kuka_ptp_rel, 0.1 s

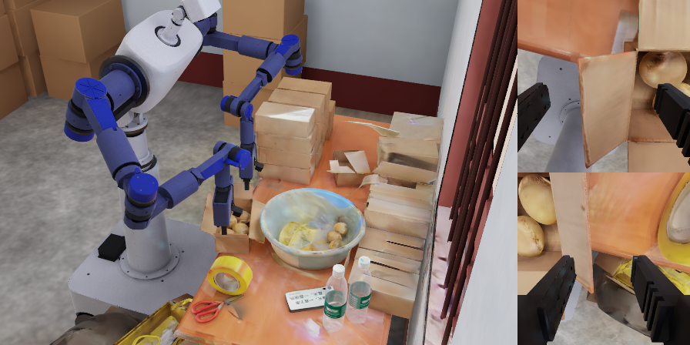R joints 9 52 9 -111 69 91 55, 354 -280 149, 1 0 -100, 29 -96 0, 32. L joints -33 98 20 -95 -87 71 -120, 320 4 128, 0 0 -100, 29 -96 0, 62. Camera 923 -1533 1293, -28 78 -56, 94 34 0

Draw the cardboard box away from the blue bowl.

R: PTP_REL {A1 -0.23, A2 -0.60, A3 -0.17, A4 -0.05, A5 -0.32, A6 -0.60, A7 -0.49}
R: GRIP(3.8)
L: PTP_REL {A1 0.46, A2 0.01, A3 0.52, A4 0.33, A5 0.45, A6 -0.43, A7 0.04}
L: GRIP(51.4)
